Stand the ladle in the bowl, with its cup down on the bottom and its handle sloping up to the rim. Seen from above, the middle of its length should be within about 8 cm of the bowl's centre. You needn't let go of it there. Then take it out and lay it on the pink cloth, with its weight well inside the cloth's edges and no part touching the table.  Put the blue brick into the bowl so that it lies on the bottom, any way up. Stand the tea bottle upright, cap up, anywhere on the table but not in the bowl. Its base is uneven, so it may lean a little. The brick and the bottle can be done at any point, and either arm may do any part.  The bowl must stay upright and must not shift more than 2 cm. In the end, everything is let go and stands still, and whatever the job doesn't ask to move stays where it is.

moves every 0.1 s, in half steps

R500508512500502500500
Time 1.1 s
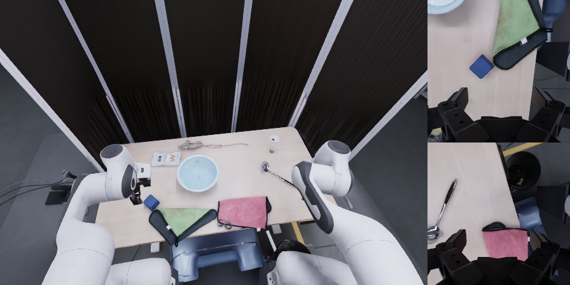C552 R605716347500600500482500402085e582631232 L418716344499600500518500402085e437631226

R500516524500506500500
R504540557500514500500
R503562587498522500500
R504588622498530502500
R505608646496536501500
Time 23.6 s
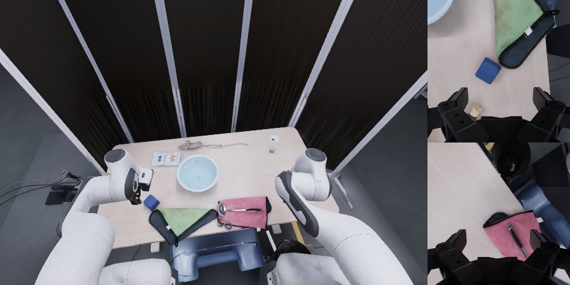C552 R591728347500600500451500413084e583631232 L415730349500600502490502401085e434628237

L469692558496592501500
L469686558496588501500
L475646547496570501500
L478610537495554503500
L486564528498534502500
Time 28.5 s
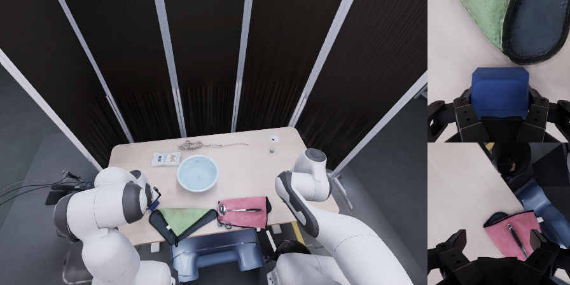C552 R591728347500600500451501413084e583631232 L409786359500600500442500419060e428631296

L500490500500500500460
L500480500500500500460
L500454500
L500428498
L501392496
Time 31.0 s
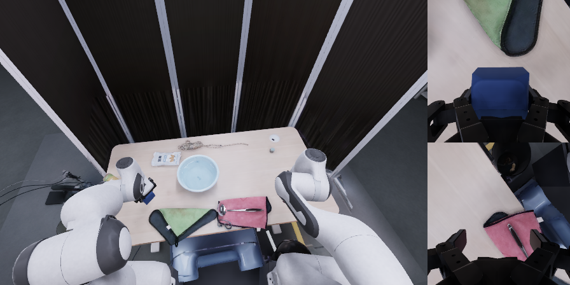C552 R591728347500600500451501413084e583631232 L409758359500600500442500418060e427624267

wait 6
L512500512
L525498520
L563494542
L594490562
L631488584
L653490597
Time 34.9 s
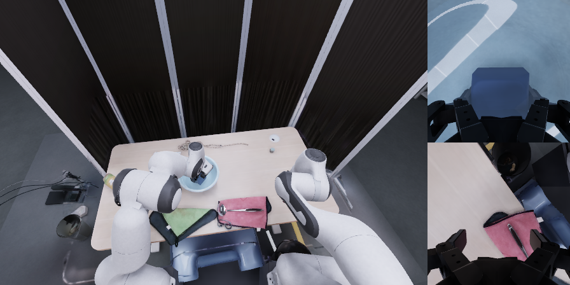C552 R591728347500600500451501413084e583631232 L478785401500600500442500418060e449647316

hold
hold
hold
hold
hold
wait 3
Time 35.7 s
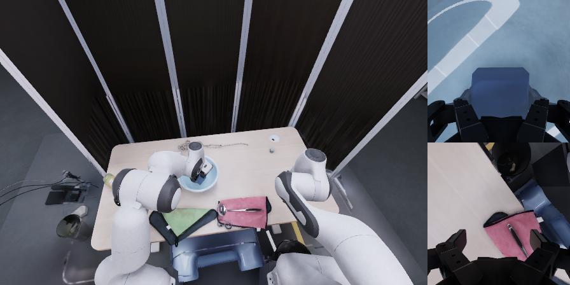C552 R591728347500600500451501413084e583631232 L478785401500600500442500418060e448647317

L498500498500500500525
L498498498500500500525
L498498498500500500525
L498498498500500500518
L498498498500500500510
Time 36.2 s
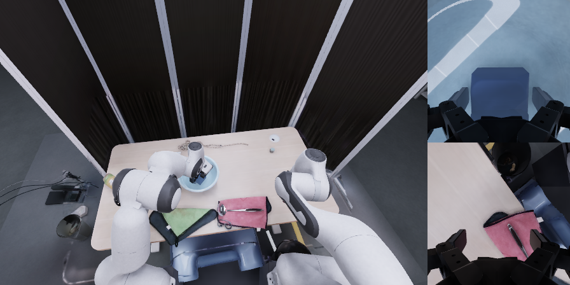C552 R591728347500600500451501413084e583631232 L478785401500600500442500418084e448647317

hold
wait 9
L500486498
L500472498
L496436497
L495402495
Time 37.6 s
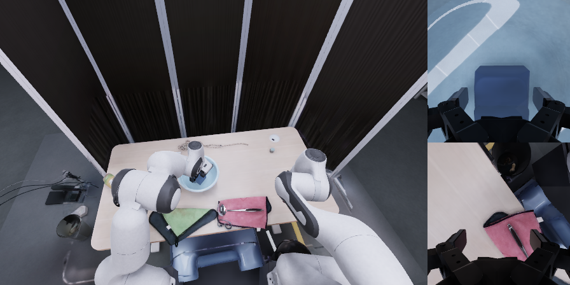C552 R591728347500600500451501413084e583631232 L478782402500600501442501418085e448646315

L473374488500500502500
L454358481
L411378471501500506500
L376406462502500510500
L339446452506500515500
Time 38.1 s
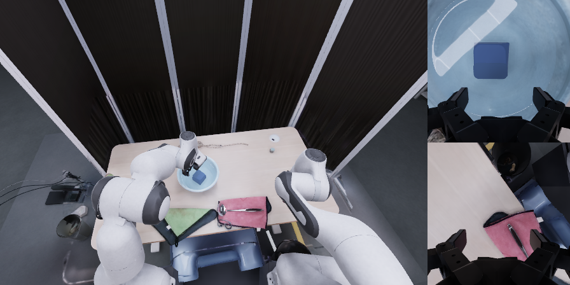C552 R591728347500600500451501413084e583631232 L466761401497600504444501417085e442636303

L318476447506500517500
L310492446508500517500
L311498450512502516500
L315498452512502514500
L319494455512502514500
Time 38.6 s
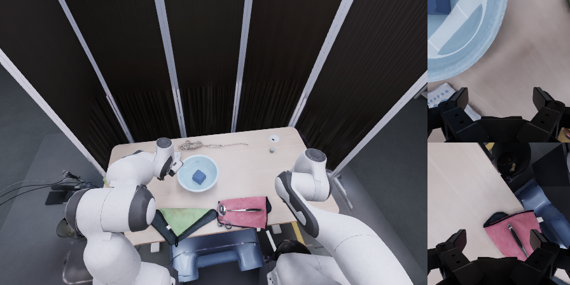C552 R591728347500600500451501413084e583631232 L429761394485599508445499416085e434631295

L320492457514500514500
L320490459514500516500
L320492461514500516500
L319492463512502516500
L319492465512500516500
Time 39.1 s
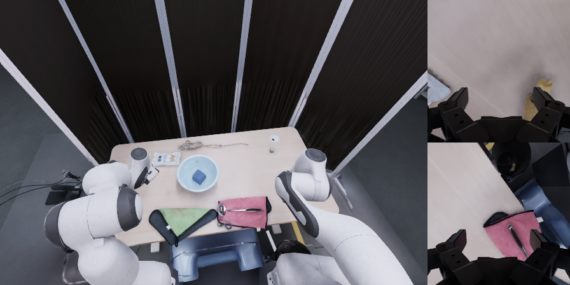C552 R591728347500600500451501413084e583631232 L394761386474595515447499415085e427629290

L317494467512500516500
L328494471512500516500
L340498476510502516500
L379502486506502511500
L410506495505502509500
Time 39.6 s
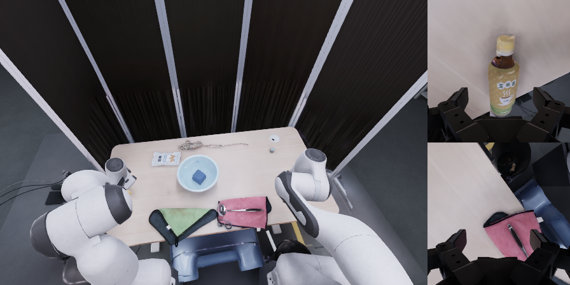C552 R591728347500600500451501413084e583631232 L365760379466592521448501415085e420629289

L447506506503502507500
L468504513501504506500
L479502517
L481500519
L481500519
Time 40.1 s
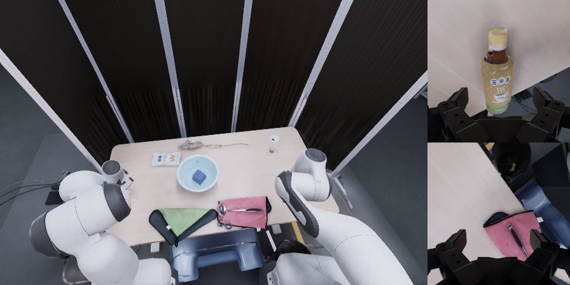C552 R591728347500600500451501413084e583631232 L362760378465591523447501415085e419630290

L481498517
L482500515
L486502512
L493502507
hold
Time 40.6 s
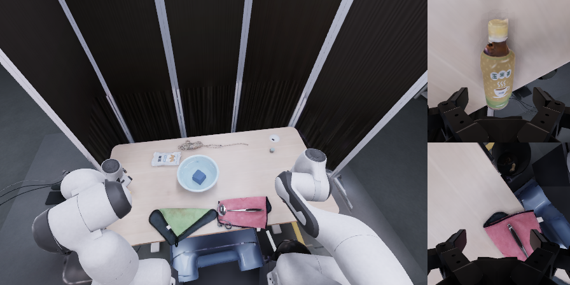C552 R591728347500600500451501413084e583631232 L360760381464590523447500415085e419631292

hold
L504498499
L503498496
L503498496
L503498496
L503498496
L503498496
L503498496
L503498496
L498510500
L493522503
L484554510500498498500
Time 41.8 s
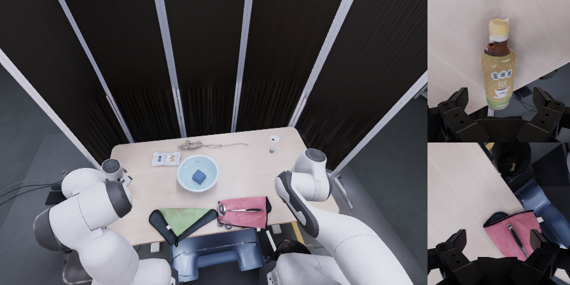C552 R591728347500600500451501413084e583631232 L360761381464590523447500415085e419632294

L473584516
L464606523
L455616530
L455610532
L459598532
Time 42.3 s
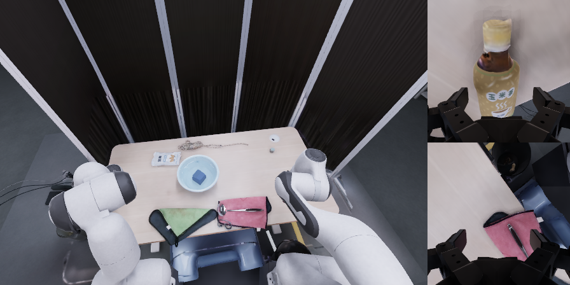C552 R591728347500600500451501413084e583631232 L356776382465591522447501415085e416639307

L465578529
L470564526
L474544523
L477530517
L482520513
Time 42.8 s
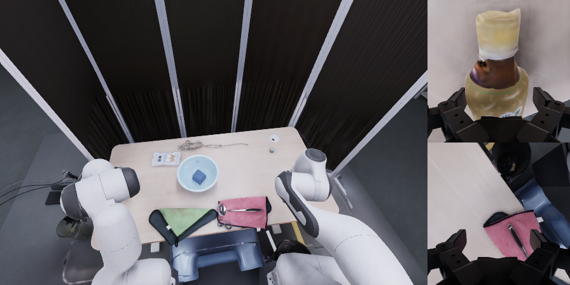C552 R591728347500600500451501413084e583631232 L353785385465591522447500415085e415646315

L484512512
L489510508
L489510508
L491510507
L491510507
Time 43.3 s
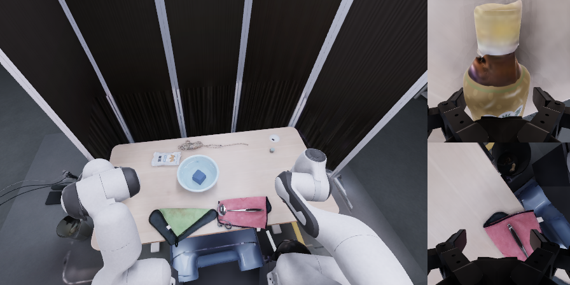C552 R591728347500600500451501413084e583631232 L352786385464591522447500415085e414647316

L495508505
L499506504
L501504504
L504500503
L504498503
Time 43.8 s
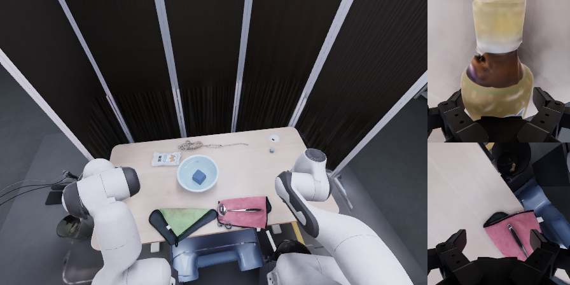C552 R591728347500600500451501413084e583631232 L351787386464591523447500415085e414649317

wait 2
L501498496
L501498496
L501498496
L501498496
L501498496
L501498496498500500460
L501496496498500500460
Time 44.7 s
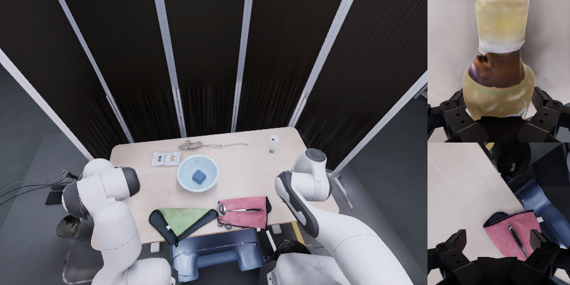C552 R591728347500600500451501413084e583631232 L351787386464591523447501415077e414649317

L501496496498500500460
L500496498498500502460
L501498496498500502460
L502498498500500502460
L502482498500500500460
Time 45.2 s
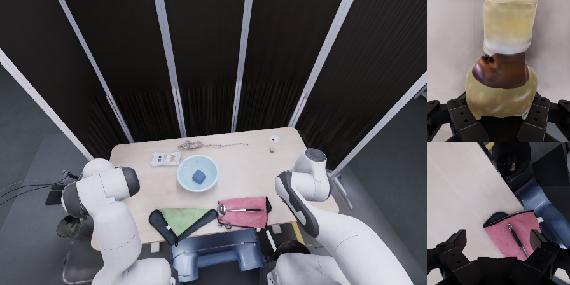C552 R591728347500600500451501413084e583631232 L351787386464591522448500415059e413648317

L502468498500500500460
L502438498
L502406500
L500396502
L498398500
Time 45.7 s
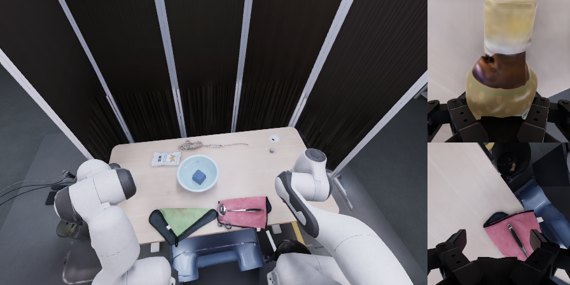C552 R591728347500600500451501413084e583631232 L351780387464591521448499415059e413644312

L499424496
L501450492
L503472492
L505482497
L502484500
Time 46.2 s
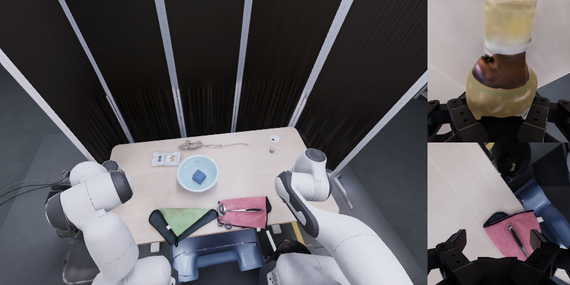C552 R591728347500600500451501413084e583631232 L352774386464591521448499415059e413640306

L500482502
L497480504
L498484502
L498490500
L500496498
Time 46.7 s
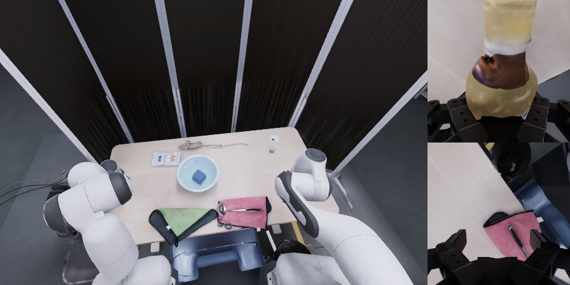C552 R591728347500600500451501413084e583631232 L351771386464591522448501415059e413639305

hold
L502504500
L502504500
hold
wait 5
L501498504497496495490
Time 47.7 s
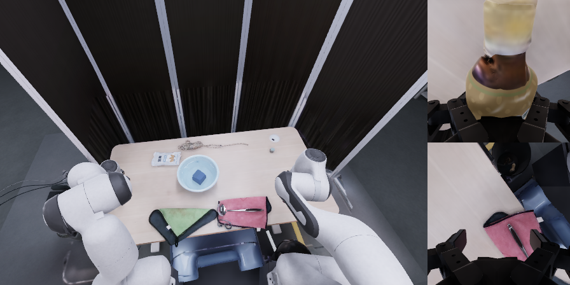C552 R591728347500600500451501413084e583631232 L352772386465591522448500415059e413638304

L505494505492492489490
L517480511482482473490
L523464520476474460490
L532446527470466443490
L539436534469460433490
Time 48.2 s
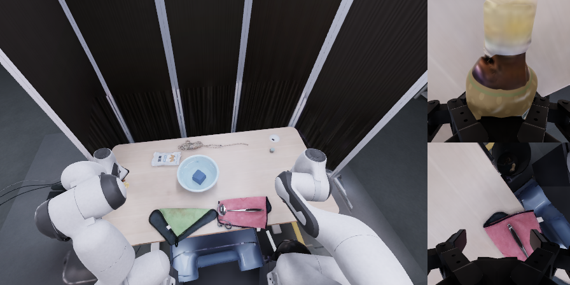C552 R591728347500600500451501413084e583631232 L357768385484599503462497407059e410637301

L543436541471456423490
L542442545474452419490
L539462548478450416490
L535482552481448412490
L535502554487448409490
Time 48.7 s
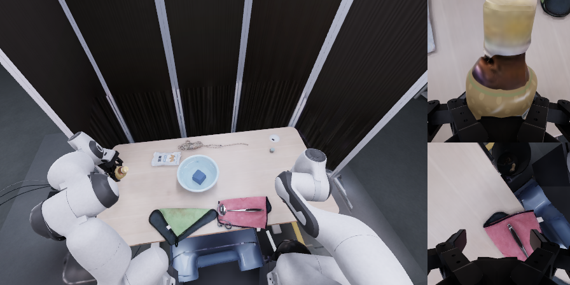C552 R591728347500600500451501413084e583631232 L368755389537592492490495401059e402642303

L535512554489446407490
L535514554493444408490
L537512552495442408490
L533516547498446417490
L530520543501452425490
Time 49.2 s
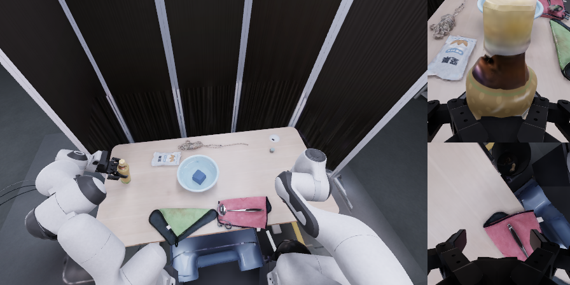C552 R591728347500600500451501413084e583631232 L376755396580559512519494402059e387654306

L522532531500466445490
L517542525498476461490
L512544516496486475490
L508540513496492483490
L504530513496496489490
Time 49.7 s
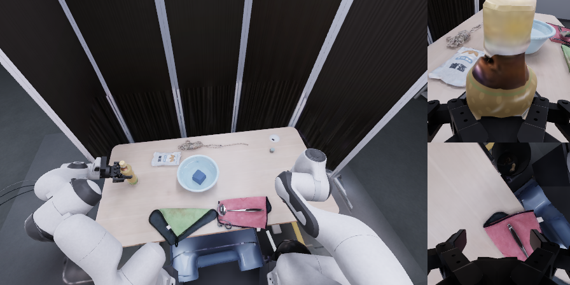C552 R591728347500600500451501413084e583631232 L379761398587543522529490405059e380661307

L498522512497496493490
L496516512497496493490
L497514510497496493490
L499514508497496493490
L499514508497496493490
L499514508497496493490
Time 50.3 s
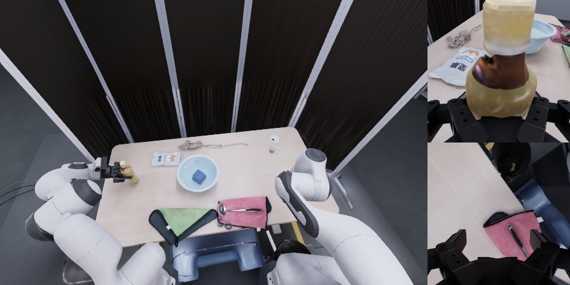C552 R591728347500600500451501413084e583631232 L378762399587543523529490405059e380662307

L499514508497496493490
L499510506497498495490
L499508504
L502506502
L502504500
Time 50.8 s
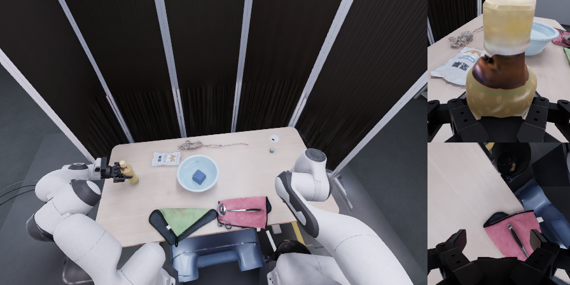C552 R591728347500600500451501413084e583631232 L378763400588541524531488406059e378665308

L502504498
L503504496
L503504496
L503504496
L503504496
L503504496
L503504496
L503504496
L501504496500500502526
L501502496500500502526
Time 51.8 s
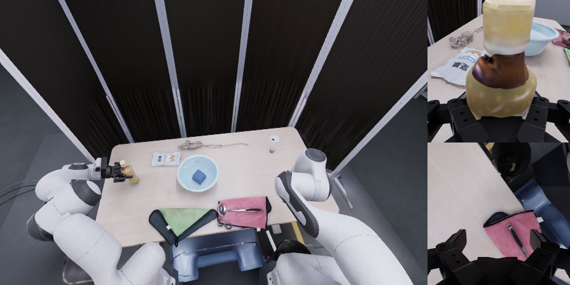C552 R591728347500600500451501413084e583631232 L378763400588541524531488406062e378665308

L501502496500500502526
L501502496500500502520
L501502496500500502512
L499502496
L499502496
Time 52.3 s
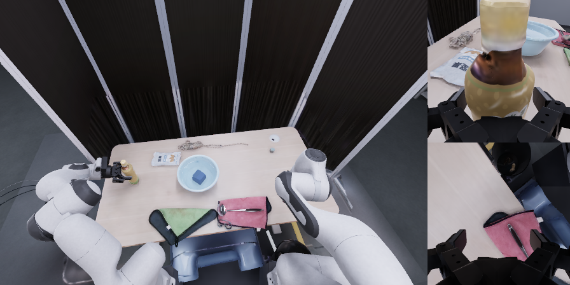C552 R591728347500600500451501413084e583631232 L378763400588541523530488405085e378665308

L499502496
L495502495
L489500494
L475496490
L463490489
L445480486
L432468484
L420450480
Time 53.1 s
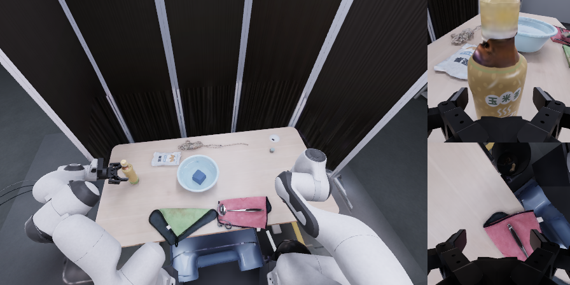C552 R591728347500600500451501413084e583631232 L372762397587542524531489406085e377665306

L414438479
L416432482
L421428484
L439440489
L454454493
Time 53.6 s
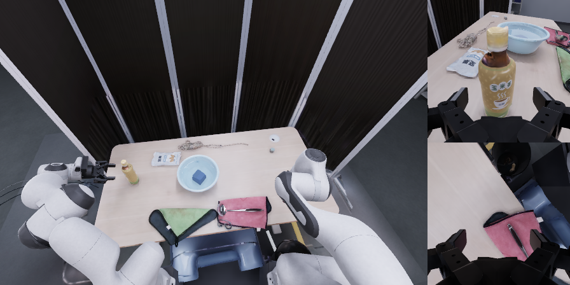C552 R591728347500600500451501413084e583631232 L359751394587542525532490406085e375665303

L472472498
L486486500497502495500
L492494501497502495500
L494498501497502495500
L494498501497502495500
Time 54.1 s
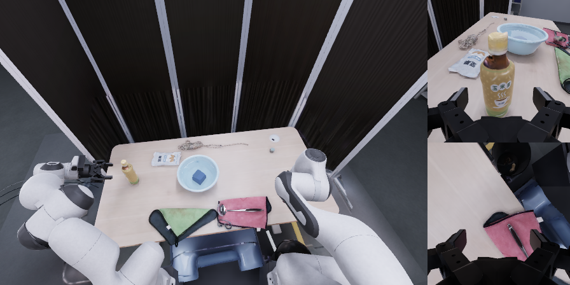C552 R591728347500600500451501413084e583631232 L357749393587542525531490406085e374665303

L494496501
L492496501
L494498501
L496498501
hold
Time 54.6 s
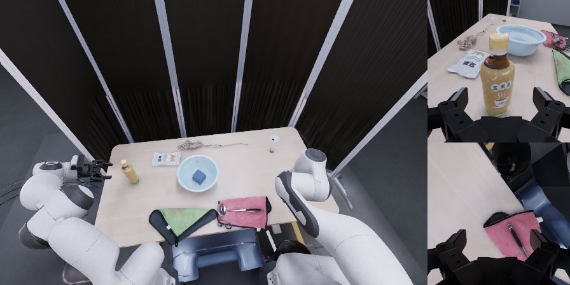C552 R591728347500600500451501413084e583631232 L356749394588541523531488406085e373667303

hold
hold
hold
hold
hold
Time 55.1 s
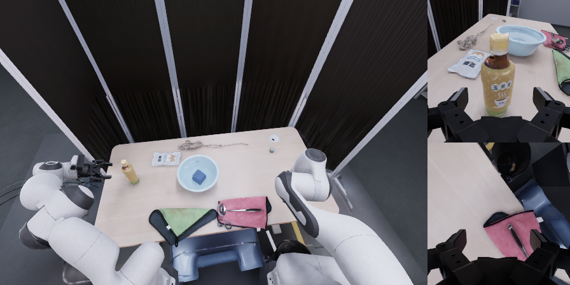C552 R591728347500600500451501413084e583631232 L356749394588541523530488405085e373667303

hold
hold
hold
hold
hold
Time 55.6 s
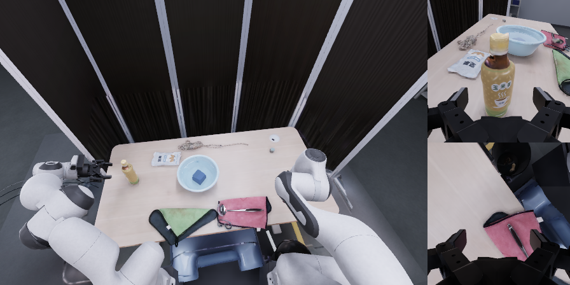C552 R591728347500600500451501413084e583631232 L356749394588541523530488405085e373667303

hold
hold
hold
hold
hold
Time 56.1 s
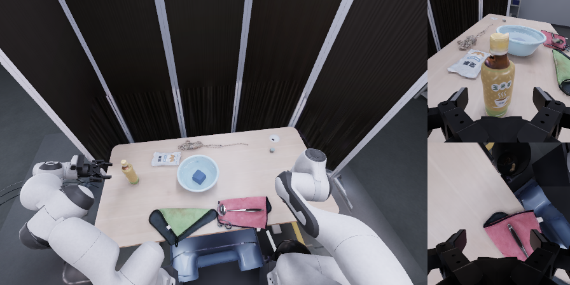C552 R591728347500600500451501413084e583631232 L356749394588541523530488405085e373667303

done
